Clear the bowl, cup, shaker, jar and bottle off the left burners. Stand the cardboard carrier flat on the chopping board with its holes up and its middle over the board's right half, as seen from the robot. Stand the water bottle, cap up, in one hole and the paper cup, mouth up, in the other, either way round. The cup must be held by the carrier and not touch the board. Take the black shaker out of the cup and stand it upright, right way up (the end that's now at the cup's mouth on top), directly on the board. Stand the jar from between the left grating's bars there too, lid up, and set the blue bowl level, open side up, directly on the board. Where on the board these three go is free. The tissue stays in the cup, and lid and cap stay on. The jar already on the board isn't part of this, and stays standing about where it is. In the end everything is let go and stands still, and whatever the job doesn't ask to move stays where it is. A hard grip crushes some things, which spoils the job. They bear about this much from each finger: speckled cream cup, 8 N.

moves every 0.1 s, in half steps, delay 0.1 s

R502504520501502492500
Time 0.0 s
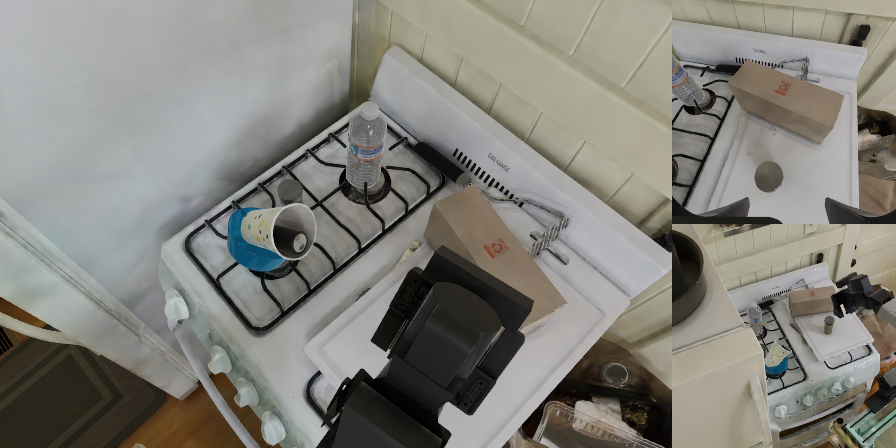C562 R532642285546566559581496441074

R504508539499504485500
R506516565498506474500
R514530580495510469500
R522542575495514471500
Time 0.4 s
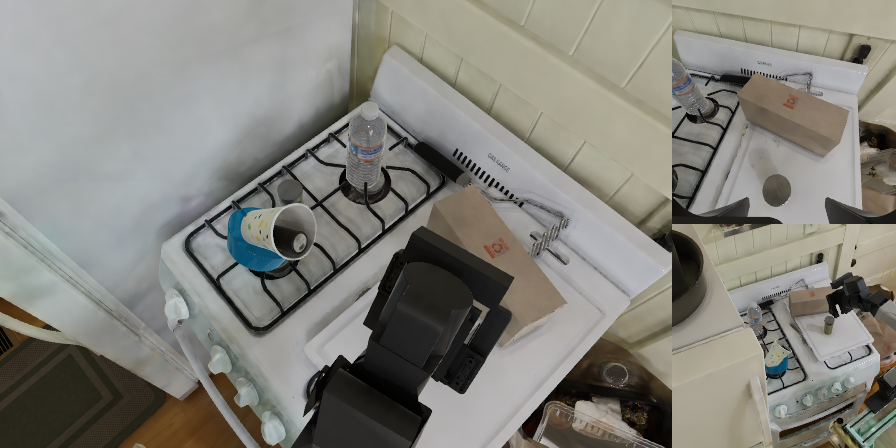C562 R530640294552559562581488443074

R529548573493516468500
R531542573495518465500
R528534576495518463500
R526534580494516460500
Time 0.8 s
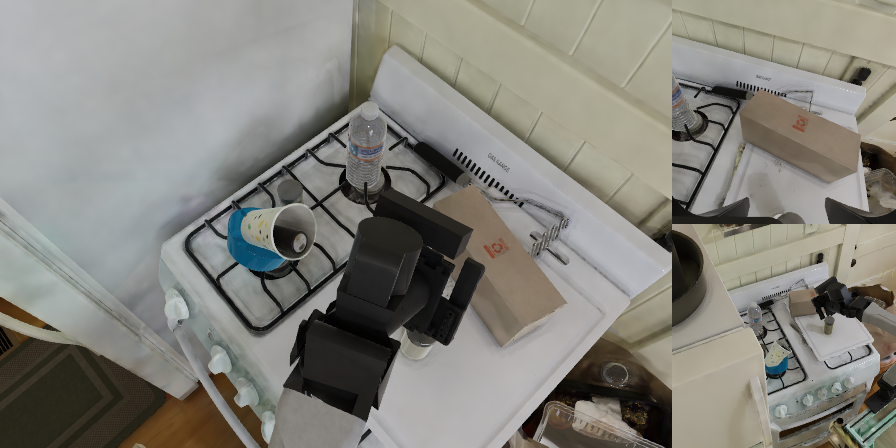C562 R531645307563551559576476440074

R527536578494516460500
R526534574494516460500
R524530569493516462500
R520524561495514465500
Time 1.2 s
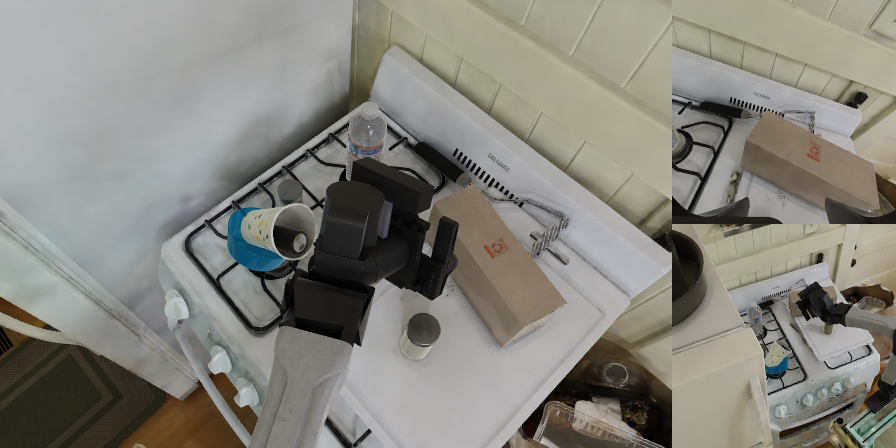C562 R533650320574539555568462437074

R519516552496512467500
R517504545499510472500
R515498537499510477500
R513498532500508481500
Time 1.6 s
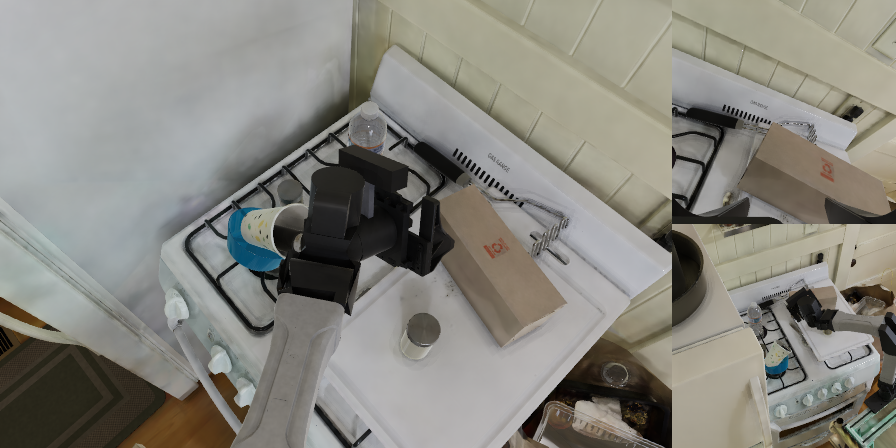C562 R535653328580530552560453435074

R508502528499506483500
R505510523496504486500
R503516522494504487500
R503516522493504489500
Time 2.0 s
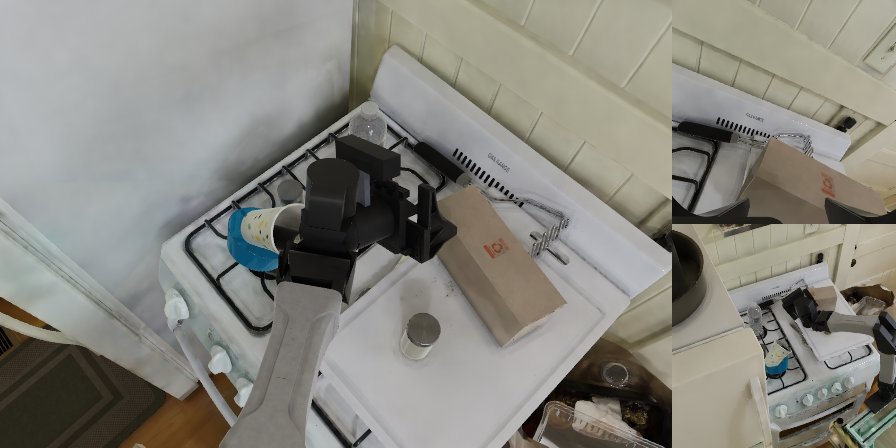C562 R536652331583524551556450433074

R503516524495504490500
R500516519494504492500
R500518513494502494500
R500518506493502496500
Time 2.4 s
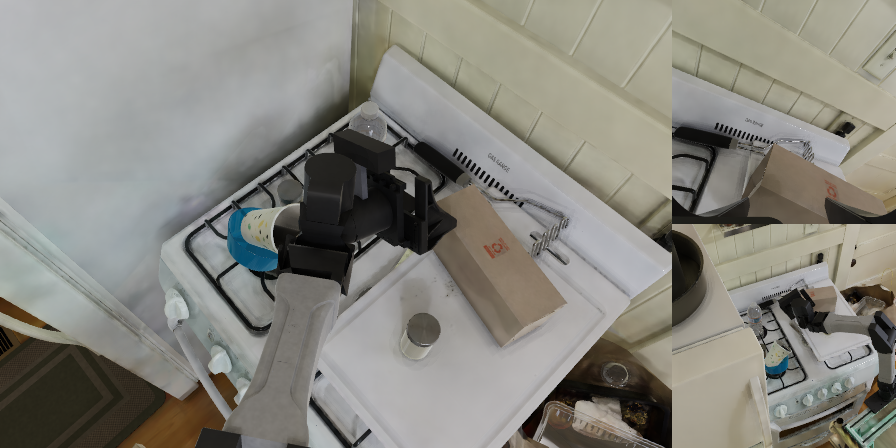C562 R536652334584521550553449433074

R501518504493502496500
R499520504492502498500
R499522504492502498500
R499520504492502498500
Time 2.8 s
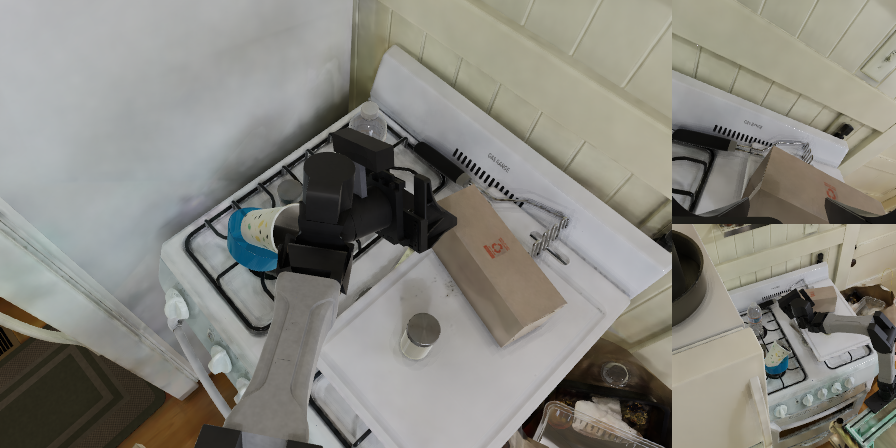C562 R536652334584520550552448433074

R497514501
hold
hold
R501496498
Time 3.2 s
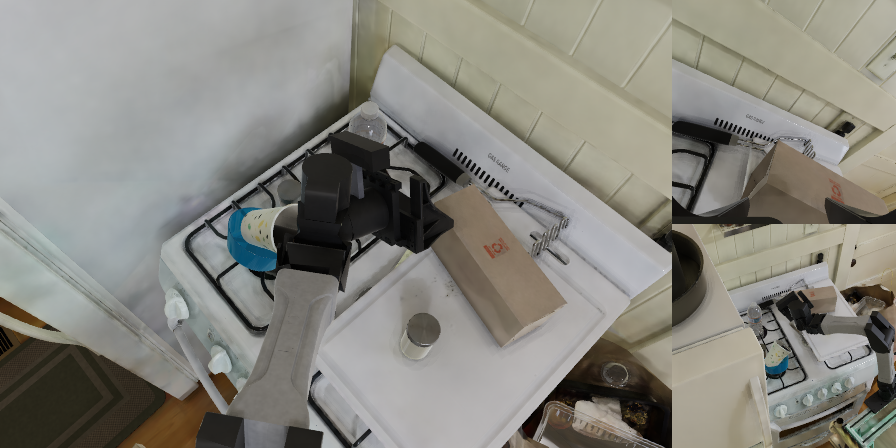C562 R536654335585521549551445434074

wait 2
R520502511
R539506521502502501500
R556512533501504503500
R567520539
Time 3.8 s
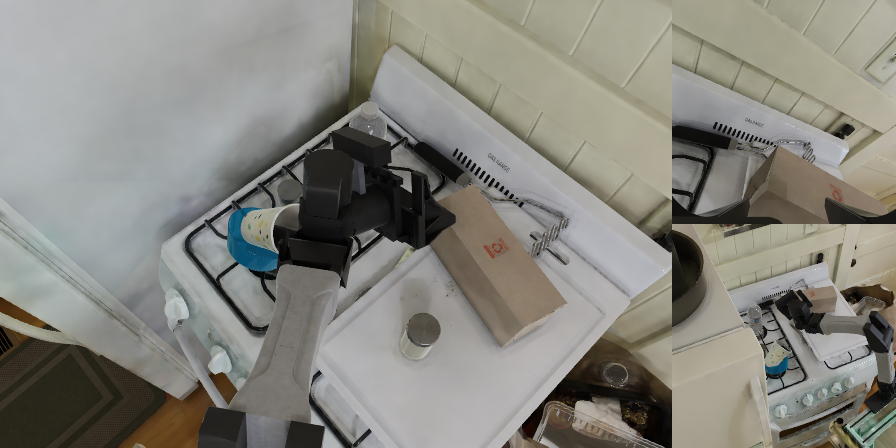C562 R539654338586520548550446432074

R567524533
R558526529495498503500
R551522519495492503500
R547520509497486501500
